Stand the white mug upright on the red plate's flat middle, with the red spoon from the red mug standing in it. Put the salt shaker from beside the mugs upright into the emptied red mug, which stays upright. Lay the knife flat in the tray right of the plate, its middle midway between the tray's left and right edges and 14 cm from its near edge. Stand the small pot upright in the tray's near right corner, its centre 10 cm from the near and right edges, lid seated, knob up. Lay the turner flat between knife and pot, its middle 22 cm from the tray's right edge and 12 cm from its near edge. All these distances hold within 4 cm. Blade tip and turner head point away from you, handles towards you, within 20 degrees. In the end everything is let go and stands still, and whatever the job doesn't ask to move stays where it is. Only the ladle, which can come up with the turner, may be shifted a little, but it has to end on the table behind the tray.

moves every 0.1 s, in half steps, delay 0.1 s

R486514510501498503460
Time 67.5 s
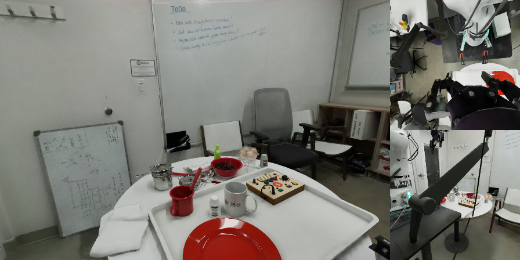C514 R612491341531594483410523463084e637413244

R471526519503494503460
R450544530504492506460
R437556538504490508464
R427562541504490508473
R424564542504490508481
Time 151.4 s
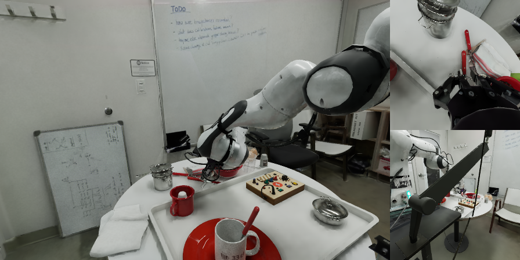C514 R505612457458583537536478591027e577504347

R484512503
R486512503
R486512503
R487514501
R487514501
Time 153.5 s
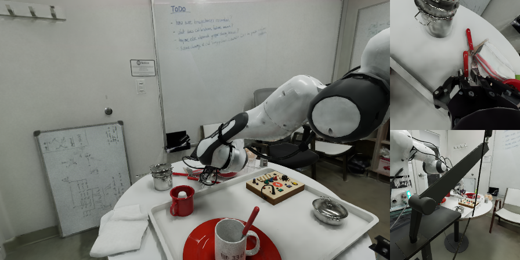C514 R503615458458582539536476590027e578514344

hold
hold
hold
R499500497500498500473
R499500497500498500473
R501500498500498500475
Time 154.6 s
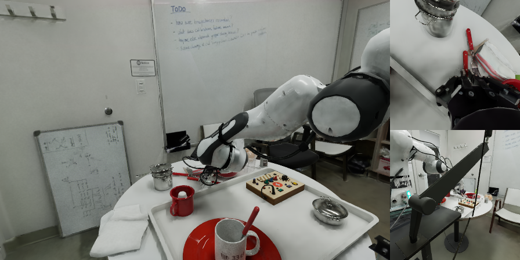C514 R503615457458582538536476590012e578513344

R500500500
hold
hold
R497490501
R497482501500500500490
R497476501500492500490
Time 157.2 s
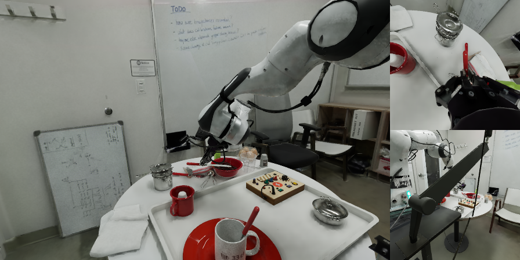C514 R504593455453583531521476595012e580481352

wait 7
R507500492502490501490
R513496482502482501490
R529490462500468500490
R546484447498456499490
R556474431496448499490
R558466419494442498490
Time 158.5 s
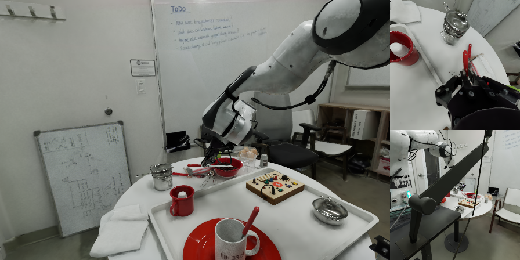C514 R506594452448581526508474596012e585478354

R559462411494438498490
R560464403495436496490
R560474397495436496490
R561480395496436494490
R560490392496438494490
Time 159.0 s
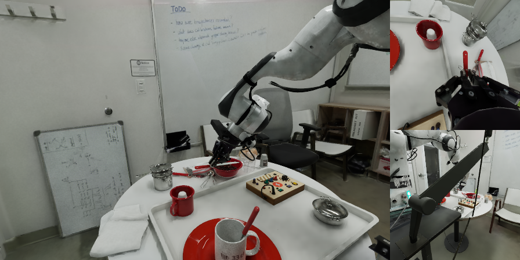C514 R515590442442581507474473593012e598468358

R561494395496438494490
R561498395496438494490
R563500395496438494490
R562500397498438495490
R564500398498438495490
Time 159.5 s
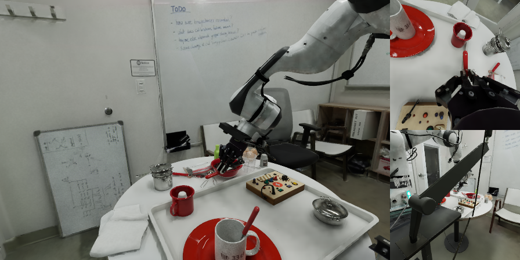C514 R523590427444581486442474577012e605463359

R565500401498438495490
R565498401498440495490
R566498403498440495490
R568498404498440495490
R570498405498438493490
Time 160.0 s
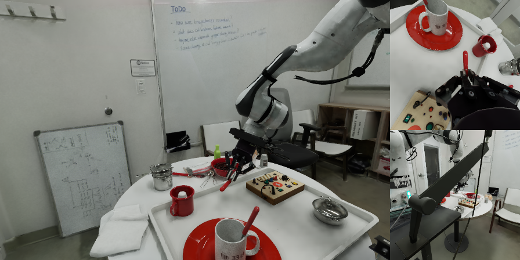C514 R531592412452581467418473551012e609460359

R571498407498438493490
R573498408498438493490
R577500409499440491490
R579500410499440491490
R581500411499440491490
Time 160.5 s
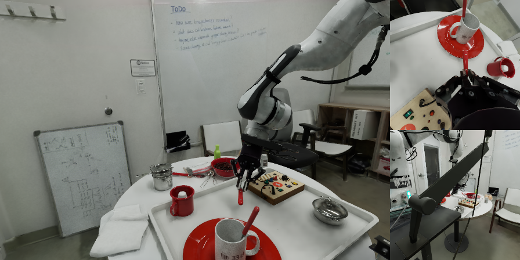C514 R538594397466581452406472518012e610458358

R582500413500438489490
R583498416502438490490
R580498417502438490490
R580498417502438490490
R582510418502442488490
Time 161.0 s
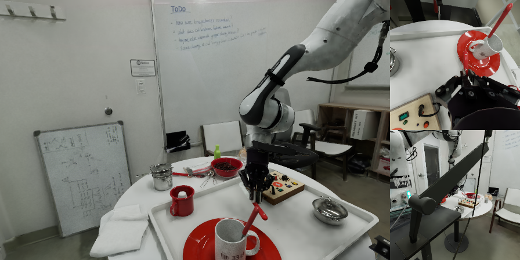C514 R546597383484581444406471484012e609455357

R582524420504448489490
R577528433504458489490
R567538448504472491490
R556542465505482491490
R547546477507488492490
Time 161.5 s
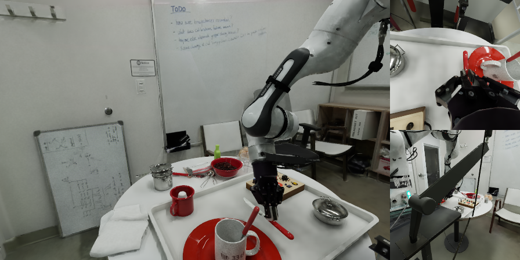C514 R555602370500580441412472462012e607454357

R539546482507492494490
R533544487507494494490
R529536492507494494490
R526532495507494494490
R524528498507494494490
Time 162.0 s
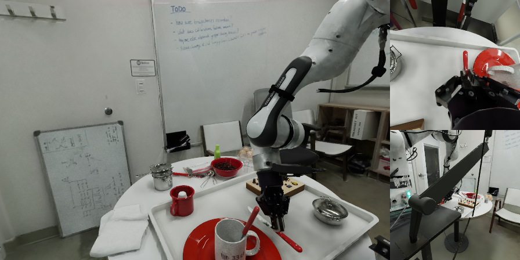C514 R558608366501581441413472460012e606457357

R523528500505494493490
R523528500505494493490
R523530502505494493490
R520528503507494494490
R519524507507494494490
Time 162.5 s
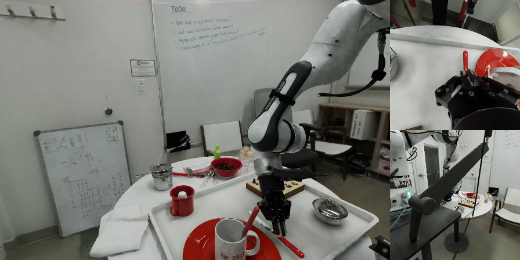C514 R559611365502581441413472460012e606458358

R518518509507494494490
R518514509505494493490
R519512511505494493490
R520512510505496493490
R516512508504496495490
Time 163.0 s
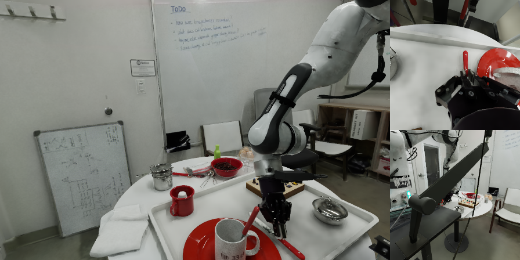C514 R559613365503581442413473458012e605459358

R509508504
R504504501
hold
hold
hold
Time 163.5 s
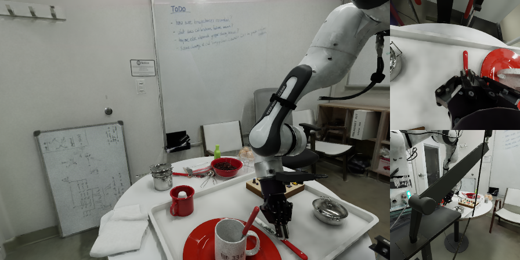C514 R561614365505582443414475456012e605460358

hold
hold
R498500499500502500520
R498500499500500500520
R500500500500500500520
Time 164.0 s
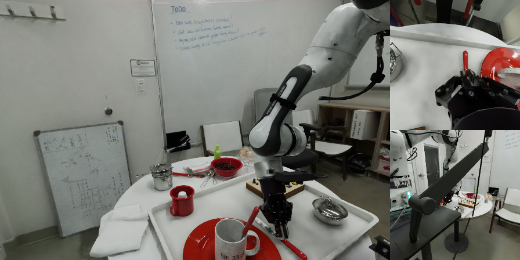C514 R561614366505582443413476457016e605460358

R500500500500500500512
R500498500
R500500500
R500500500
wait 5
R496472505
R494444511
R480410535506504502500
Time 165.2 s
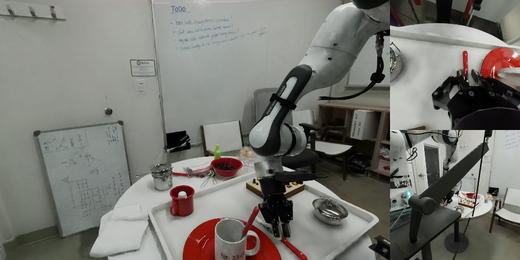C514 R561614366505582444413476457032e605459358

R469380555510506502500
R464390568514510503500
R462410571516512504500
R464436568517516506500
R472462545511514506500
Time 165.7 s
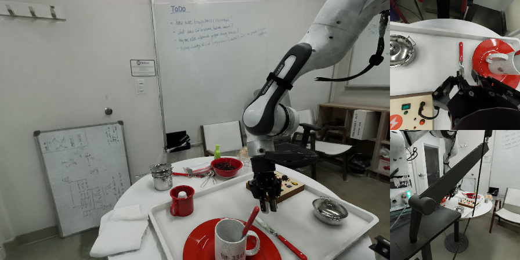C514 R555600380502588453412480457032e605451354

R466478549514514508500
R459482557517516506500
R452482572521518506500
R461484558516514504500
R462484562518514503500
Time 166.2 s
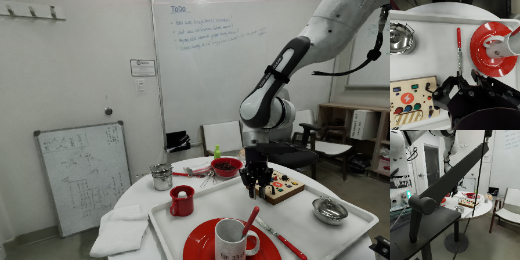C514 R548597392496594465409482462032e604449353

R463488569521516501500
R461488581523518502500
R470490563517514500500
R468492567519514501500
R466496573522516500500
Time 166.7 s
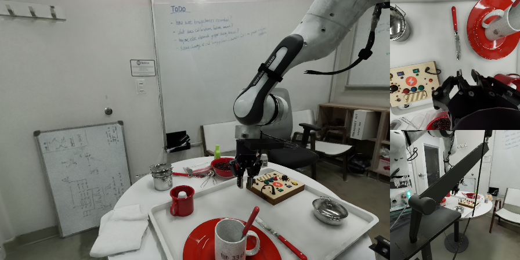C514 R541594404492597478406485468032e600449352

R462496584524518498500
R468500567518514498500
R467504571518514496500
R467506577520514497500
R464508591525516497500
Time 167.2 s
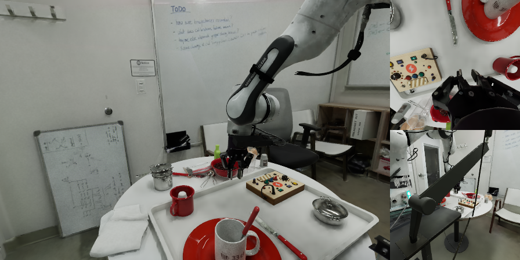C514 R534591417491599492404490475032e594451351

R473510573518512496500
R470518574518512496493
R468524580518514496493
R463528593521516495495
R471526577517512496500
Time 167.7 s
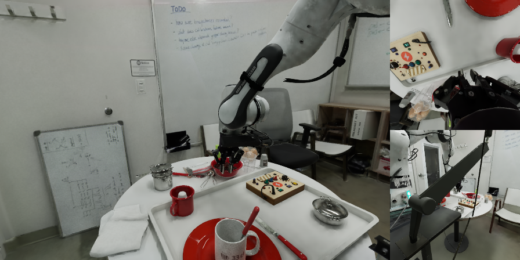C514 R528591430493600506402494483025e588457351

R469534578515510495500
R469540576512510496500
R472544579512510496500
R477544573508508495500
R487536551505506493500
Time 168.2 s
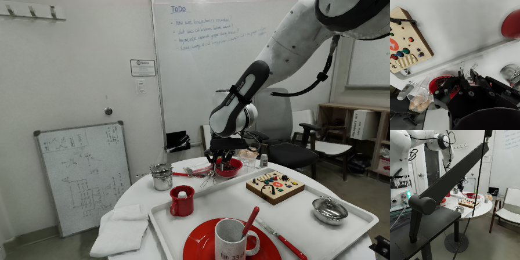C514 R521595442494599516401496489025e582468351

R492532544502506494500
R494528538502504494500
R497526535502504494500
R499526532500504494500
R501524526500504494500
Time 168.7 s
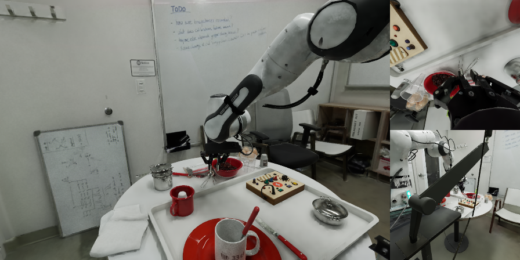C514 R518599449495598520400497491025e579480351

R502522524500504494500
R502522522500504496500
R503522520500504496500
R506520517
R508516512
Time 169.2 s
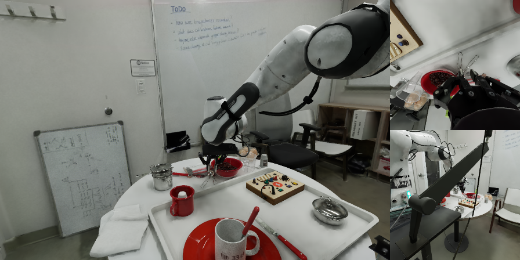C514 R516601453496598521400498492025e579487351

R510514508
R511510504498502495500
R515508501496502494500
R515508499496502494500
R513508500
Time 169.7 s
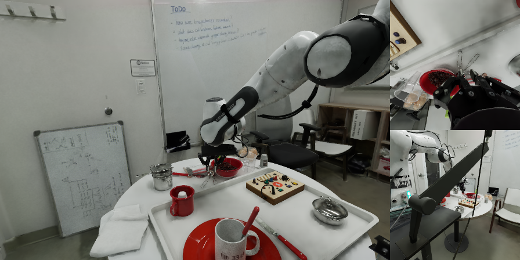C514 R516602454497598522400499493025e579491350

R508506501
R504504500
hold
hold
hold
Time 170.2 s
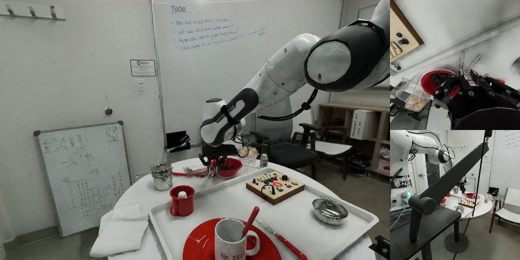C514 R517603454499598521400500493025e579493350

hold
R502516494497500501500
R506532489496502500500
R504532489
R504536491
R501534492495502502500
R500530494
R500528496
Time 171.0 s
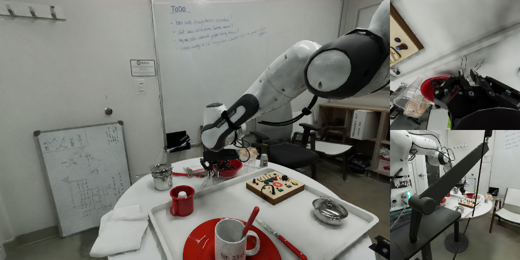C514 R519609452501598518400502494025e579497350

R498524495
R498520495
R497518497
R497518497
R497518497
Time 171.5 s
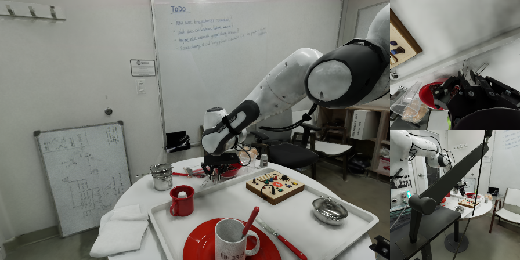C514 R519613451501598518400502494025e580501349

R497514497
R494508500
R493504502500500506500
R493502502500500506500
R493502502
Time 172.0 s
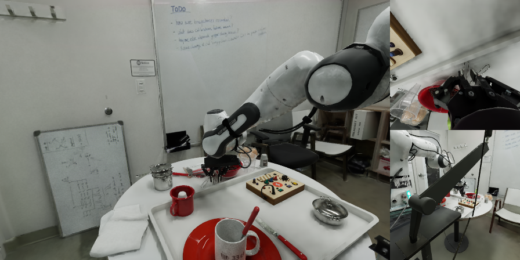C514 R520615450501598518400503494025e580502349

R493502502
R493502502
R496502500
R496502500
R497502501
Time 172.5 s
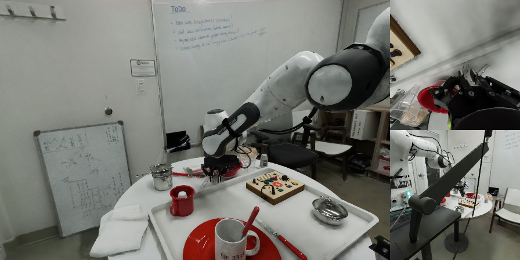C514 R519615450500598517400501495025e580502349

hold
hold
hold
hold
hold
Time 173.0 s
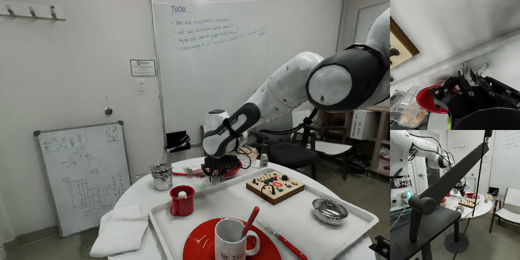C514 R519615451499598518400500494025e580503349

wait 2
R501502496
R502506494
R502508494
R504508495
R504508495
R504508495
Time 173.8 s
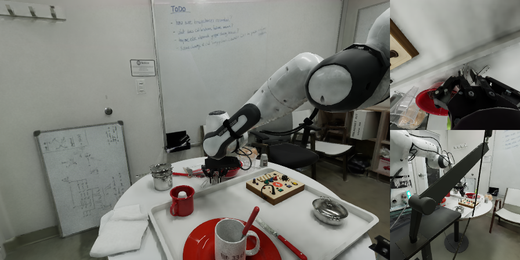C514 R519616450499598517400500494025e580503349

R504510495
R504508495
R503506497
R503504497
R503504497
R503504497
R503504497
R503504497
R503504497
R503504497
R503504497
R503504497
R503504497
R503504497
R503504497
R503504497501502498475
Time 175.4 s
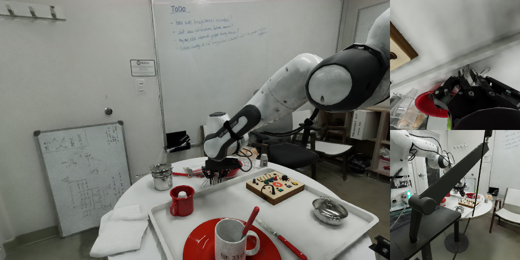C514 R519617449498598517400499494025e580503349

R503504497501502498475
R503504497501502498477
R504506495499502497486
R504506495499502497486
R504506495499502497486
R504506495
R504506495
R504506495
R502506494
R496502492497508501490
R491500490497514503490
R483498487496522505490
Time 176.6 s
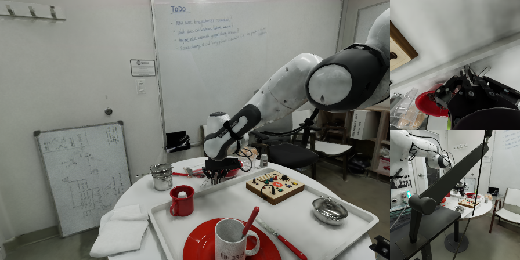C514 R519617450498598517400499495014e580502349

R478494483495526507490
R473492481495528509490
R469490480495528509490
R469488480495530507490
R470488478495532507490
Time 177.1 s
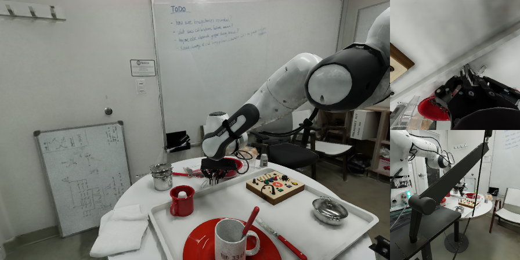C514 R517617448496599516401494509014e580502349

R470486478496534505490
R472486479495536502490
R474484479496538500490
R477482481496540499490
R480480480496542499490
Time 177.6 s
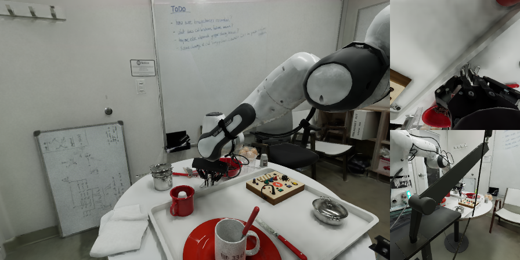C514 R511617444494599515405490529014e577502348

R481478478495544496490
R482470478495540496490
R484464479494534493490
R486450480491524490490
R487438482489518489490
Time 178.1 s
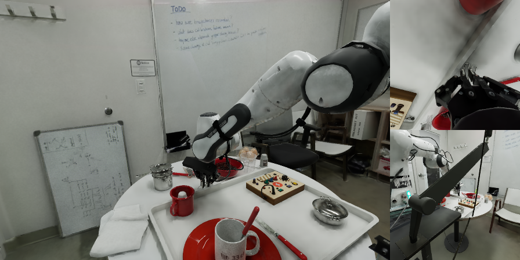C514 R507616441495599515414488549014e575501346

R491424479490508488490
R491416478492498486490
R495410468494486483490
R501406458493478480490
R509424465494482481490
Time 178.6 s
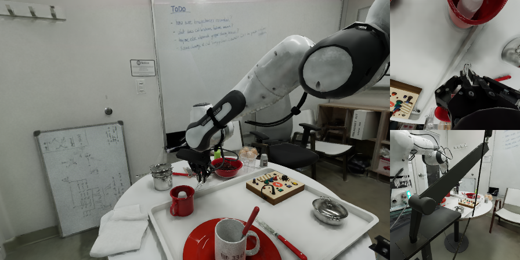C514 R503606438498599511414492550014e572494345

R516444474496488483490
R523464485497494486490
R525478490499496487490
R523482496498496489490
R518482498500496489490
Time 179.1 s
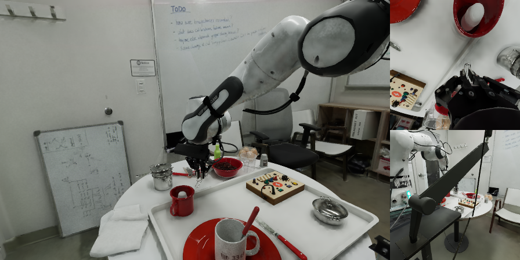C514 R502600434501600509411496545014e570485344

R511480498499496491490
R504482500500498494490
R501488498
hold
hold
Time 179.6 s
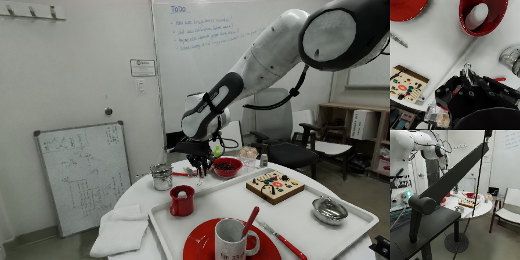C514 R504597434505599509410500544014e570482344

R500506500
R499506502
R499504504
R497502503
R497502503
R497502503
R497502503
R497502503
R497514507
R500524513504500501490
R501534515
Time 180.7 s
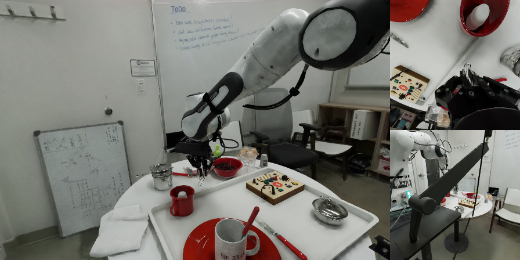C514 R505598434505599509410501544014e570482344

R501540520506496502490
R502540522506494502490
R502536524505492504490
R504530523502488505490
R509526522501482509490
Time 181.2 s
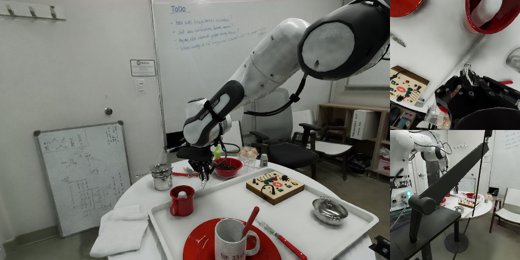C514 R507603434507599510410502543014e570486345

R514520520496474511490
R520516516492468514490
R524510511488462515490
R529508509485460516490
R530502505484458513490
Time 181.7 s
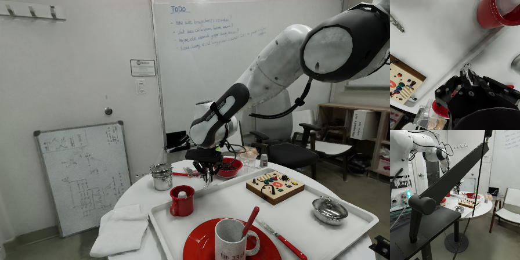C514 R511606437503600507404501529014e574488347

R529500502485456511490
R528498500486456508490
R529498496486456503490
R532498495488456498490
R531498497489454494490
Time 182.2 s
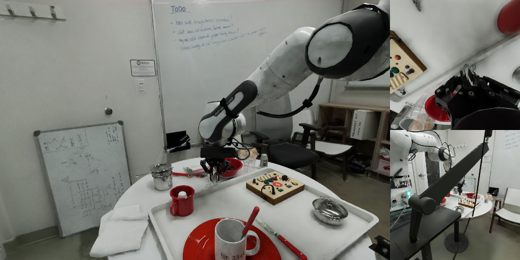C514 R518607439499600500400499504014e579488351

R530496501493454491490
R528496504493454489490
R527496508496456488490
R526498510496458488490
R523502513499460487490
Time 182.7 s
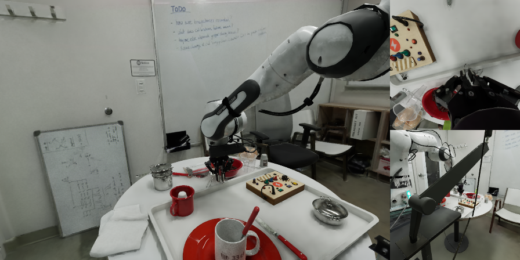C514 R525607439507600497403507478014e580488352

R520504514499462485490
R518506515503464482490
R516506515506466479490
R512504513508466478490
R510504512509466476490
